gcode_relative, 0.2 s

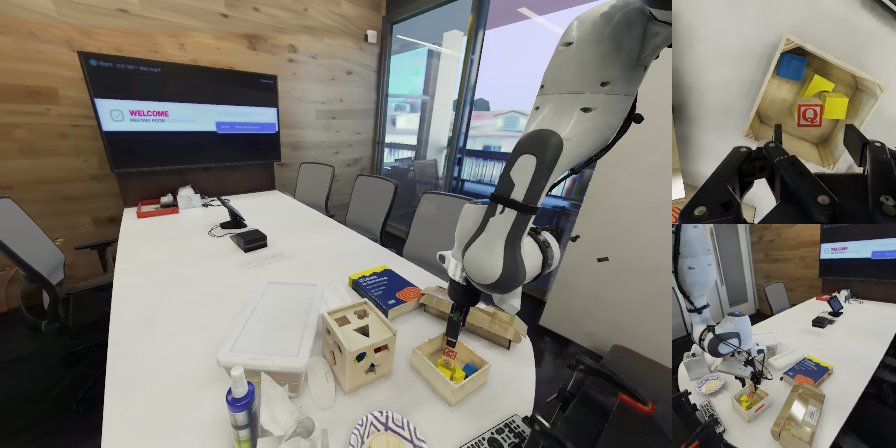R 419 -35 117, 0 0 -100, -35 94 0, 60. Camera 165 500 597, 77 -53 -35, -56 -83 2

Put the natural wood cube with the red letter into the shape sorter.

G91 G1 X0.8 Y1.5 Z-9.5 A0.0 B0.0 C0.0 S59.6
